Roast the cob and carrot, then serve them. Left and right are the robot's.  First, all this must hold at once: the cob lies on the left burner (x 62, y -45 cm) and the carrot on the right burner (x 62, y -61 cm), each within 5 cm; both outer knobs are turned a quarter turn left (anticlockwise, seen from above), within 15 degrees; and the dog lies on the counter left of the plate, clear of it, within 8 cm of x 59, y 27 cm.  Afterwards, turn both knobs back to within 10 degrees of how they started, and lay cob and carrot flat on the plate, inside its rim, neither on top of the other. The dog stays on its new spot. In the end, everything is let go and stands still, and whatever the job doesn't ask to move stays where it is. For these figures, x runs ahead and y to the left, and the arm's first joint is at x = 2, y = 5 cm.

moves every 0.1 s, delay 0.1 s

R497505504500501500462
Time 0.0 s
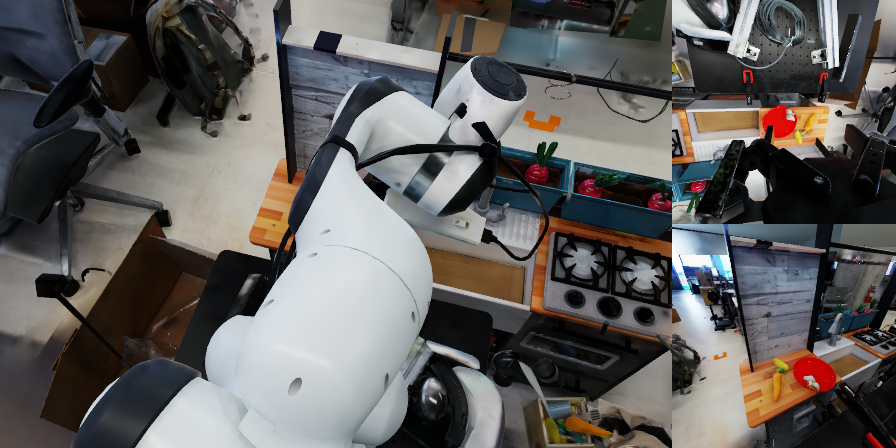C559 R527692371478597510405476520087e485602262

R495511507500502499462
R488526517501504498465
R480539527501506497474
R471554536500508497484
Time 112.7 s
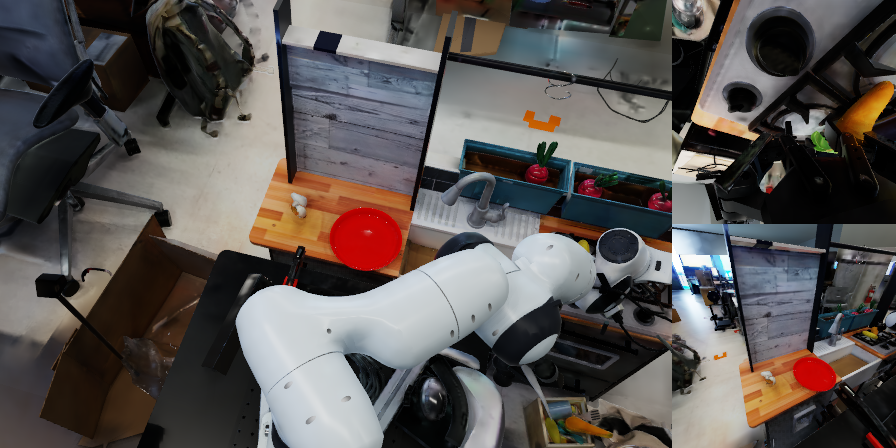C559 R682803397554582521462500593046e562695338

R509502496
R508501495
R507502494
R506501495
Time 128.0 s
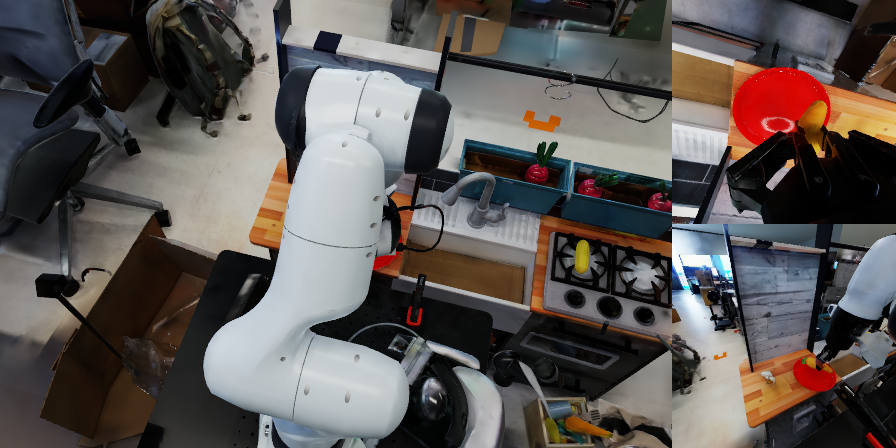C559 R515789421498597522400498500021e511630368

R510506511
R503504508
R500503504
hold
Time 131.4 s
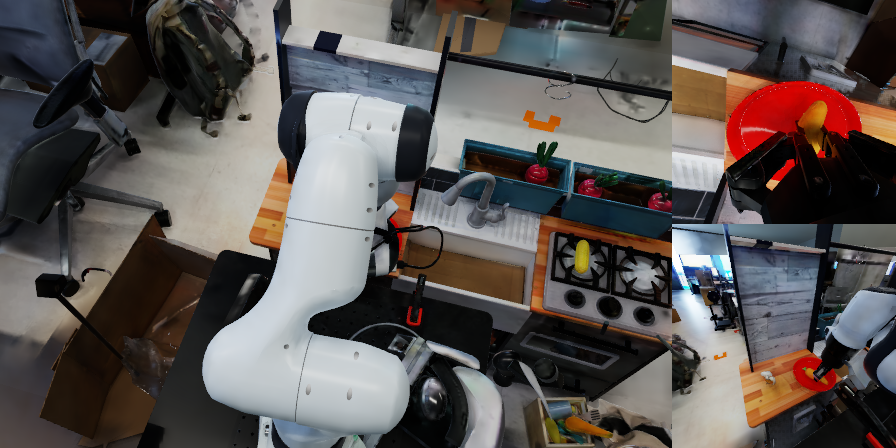C559 R518808422500597524400500501021e510648377

R501506500
R500505499
R500504499
R500504499
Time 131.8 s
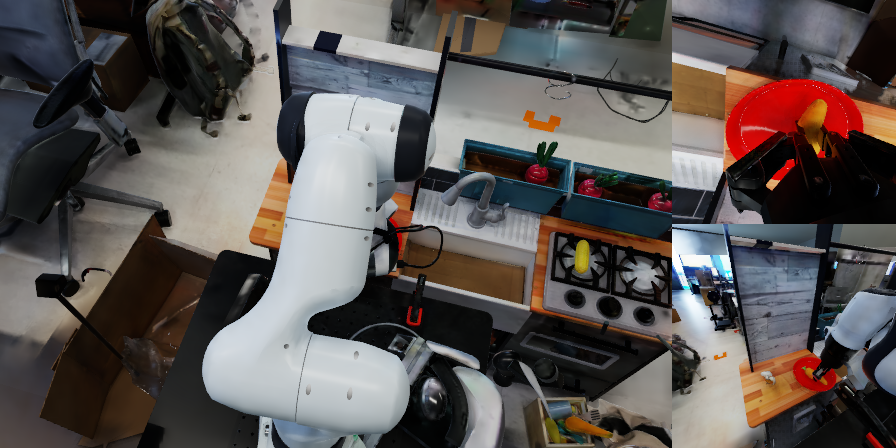C559 R518809422501597524400501501021e510649377

R500504499
R500504498
R500504498
R500503498
R500503498
R500503498
R500503498
R500503498
R500500498500500501532
R499498498500500501532
R499498498500500501531
R500496499500500500522
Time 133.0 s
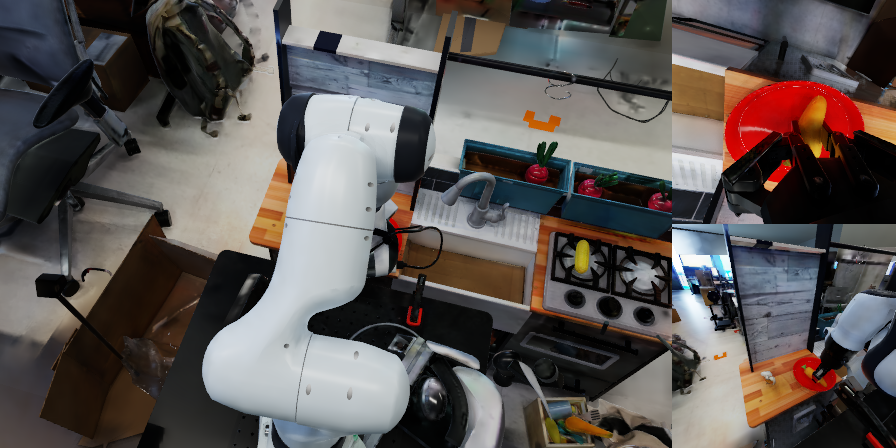C559 R518810422501597524400500501034e510649377

R500490501501500500514
R500485502501500500505
R500474502
R500464501
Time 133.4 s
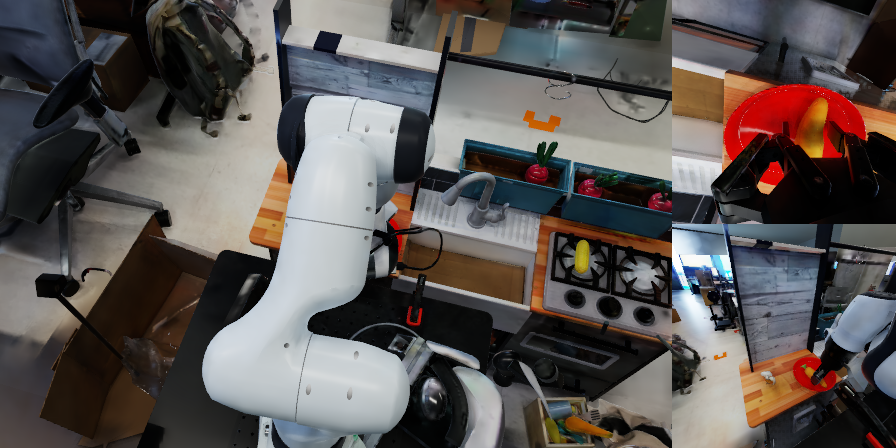C559 R518810421501597524400501501052e510650377

R508452500500501501500
R516444497
R535442491497502501500
R550443487495503502500
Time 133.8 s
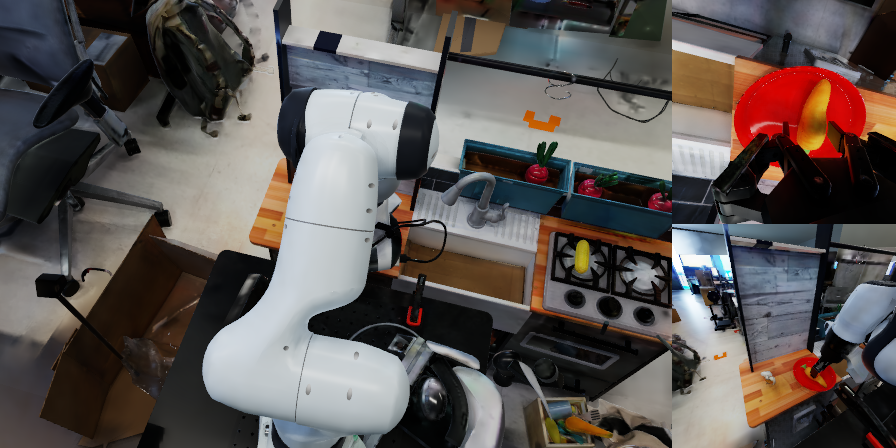C559 R521803425502597526400501502052e512644375

R565449483495503502500
R575454481496504502500
R579463477497503502500
R580471476498503502500
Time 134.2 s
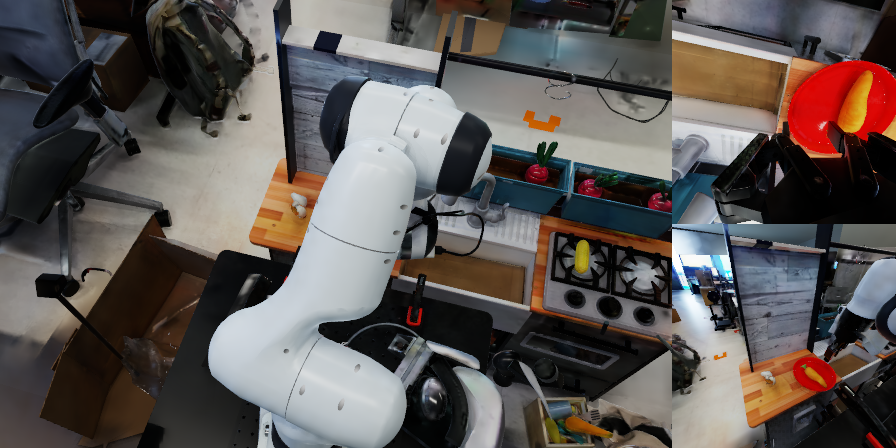C559 R545793421503598522400501508052e529635363

R579478476499503502500
R579483476499503501500
R580486479499503501500
R580489483499503501500
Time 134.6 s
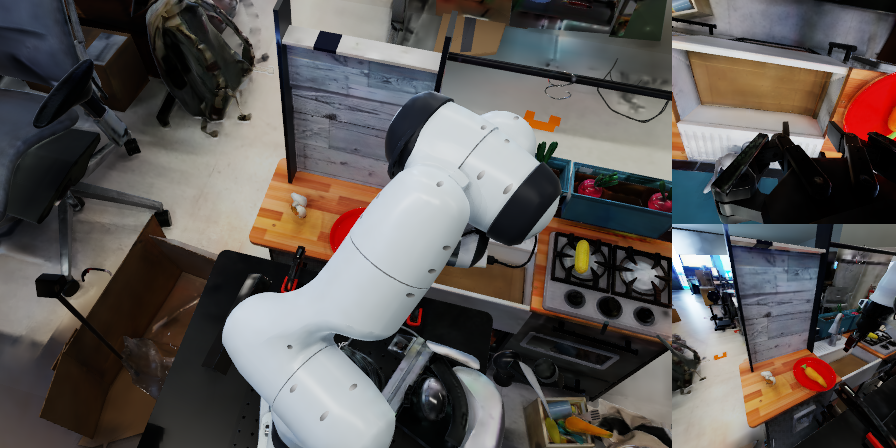C559 R568790414503598520401500513052e544634351

R582491491500503501500
R584494497500503501500e535518465
R586495502500503501500e531524472
R587496507500503501500
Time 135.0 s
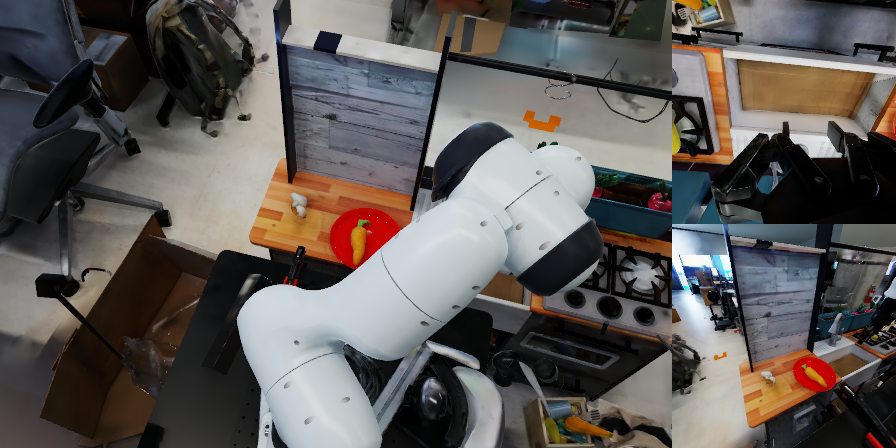C559 R597789408504598519402501518052e557638339

R587496510500503501500
R589497510500504501500
R591497509500504501500
R593498508500505501500
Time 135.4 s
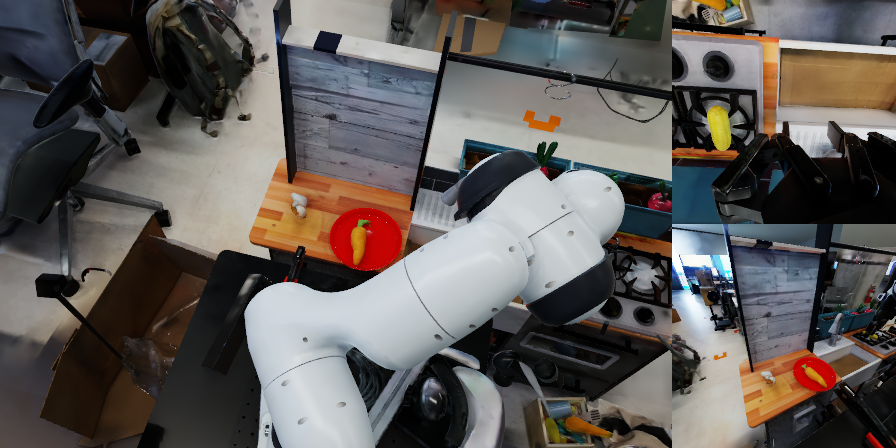C559 R618789409505598517402501521052e562647335

R588498508500504501500
R583498508501504501500
R565497507501503501500
R551497506501503501500
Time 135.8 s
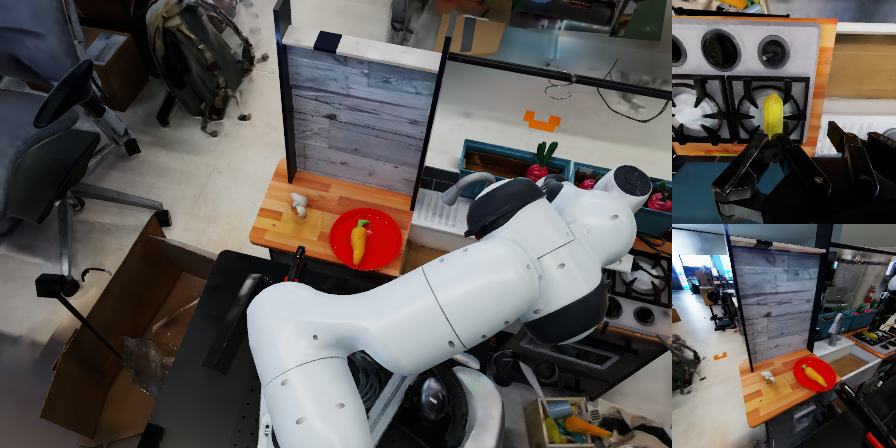C559 R642790410505599515403501525052e566660335

R534496504
R522494503
R514491502
R510489501
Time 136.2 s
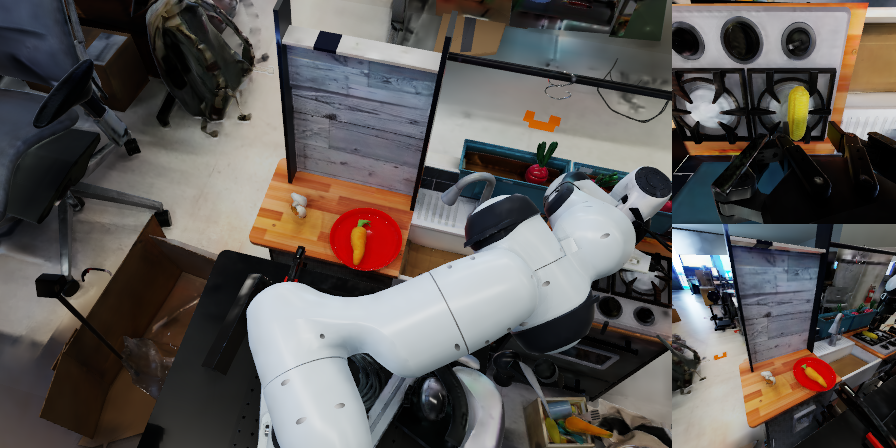C559 R650792411505599516404500527052e567671336

R508487500
R508486499
R506488498
R504492497
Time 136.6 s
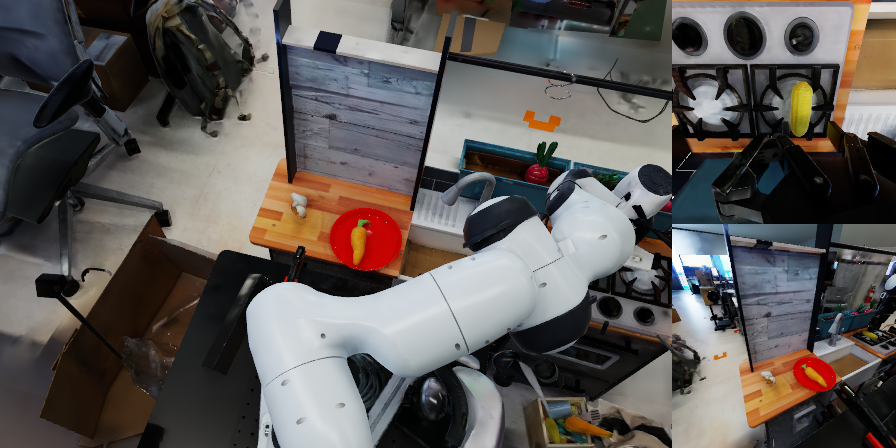C559 R652790412505599516404500527052e567672336

R501496496
R499498496
R498498497
R498499498
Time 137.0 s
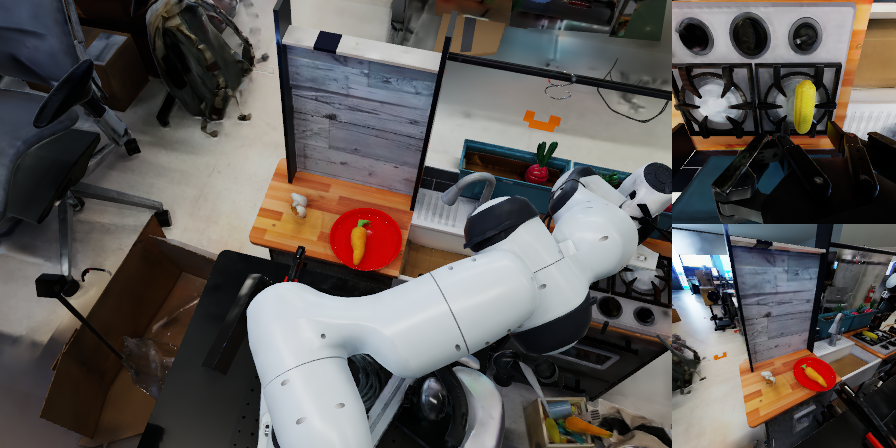C559 R653789411505599516404500527052e567672336

R497499499
R497499499
R497499499
R498499499
R498498498
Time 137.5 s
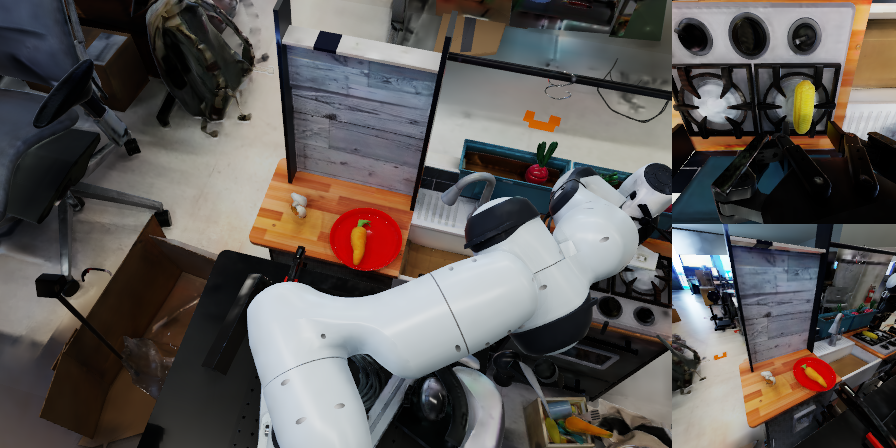C559 R652790411504599516404500527052e567671335

R499498499
R500498499
hold
hold
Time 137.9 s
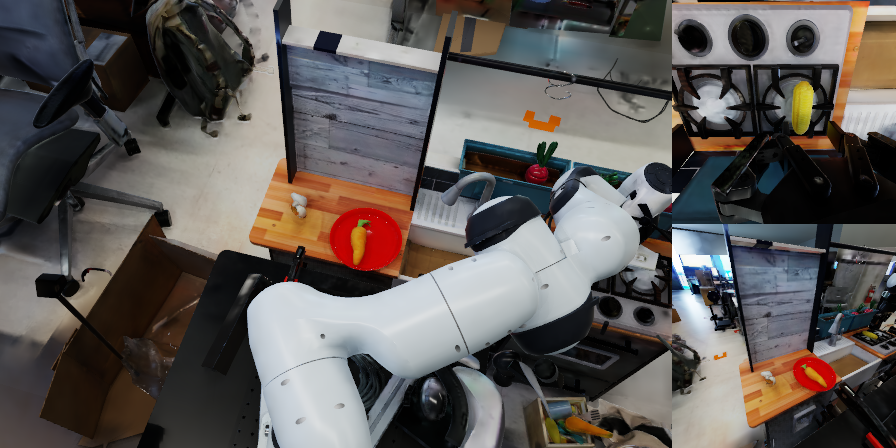C559 R652789411504599516404500527052e567671335

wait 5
R501505500
R501509500
R502518500501502499500
R503527500501503499500
R504535501501503499500
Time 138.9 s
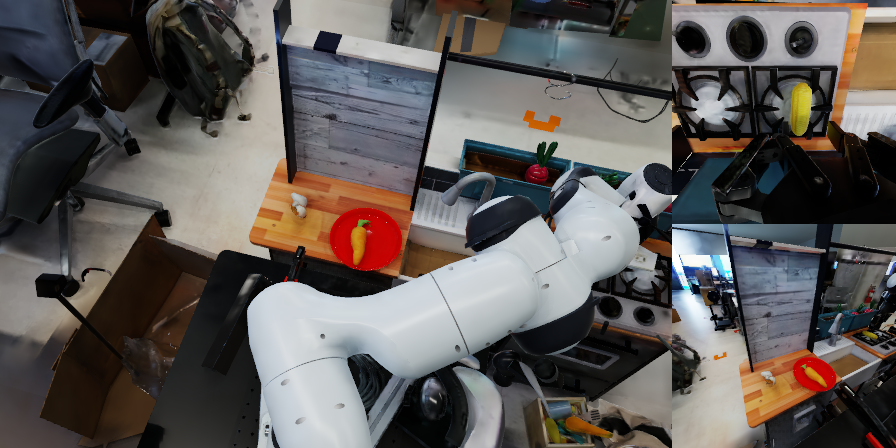C559 R651791410503599516404499527052e567672335

R506539502501503498500
R508536504501503498500
R510531506501502497500
R510523508501502497500
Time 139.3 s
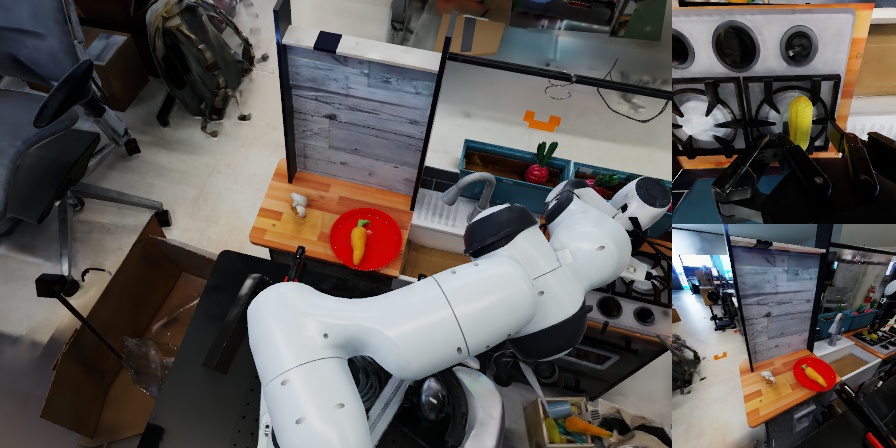C559 R650800409502599516404497529052e567677335

R511516508500501497500
R510511508500501497500
R509508506500500497500
R507507505
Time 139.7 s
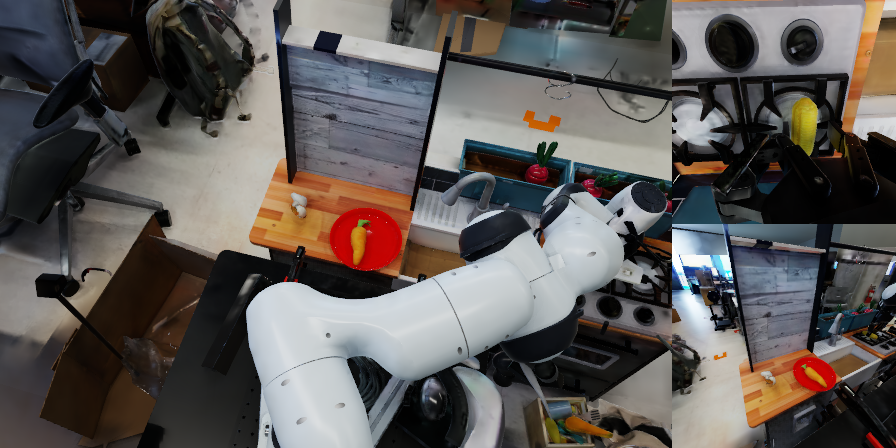C559 R651802410503599517405498530052e566682336

R507507503
R506507503
R507506503
R509501503
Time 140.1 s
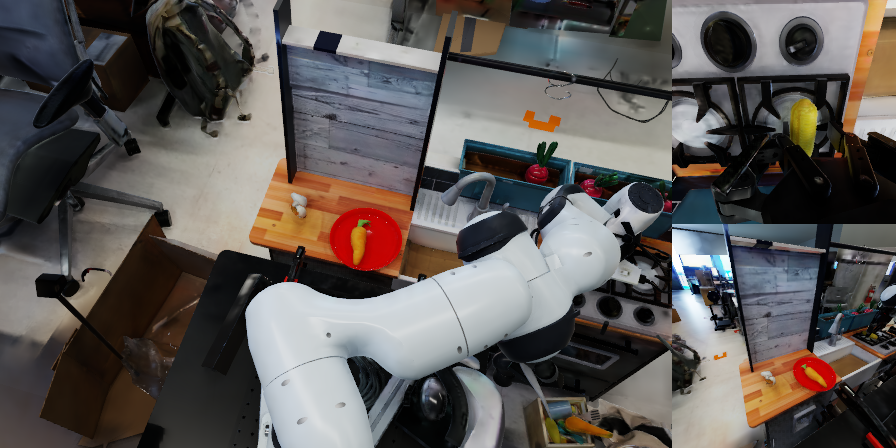C559 R650804410503599516404498529052e566683337

R511496502
R509494501
R505495499
R501497499
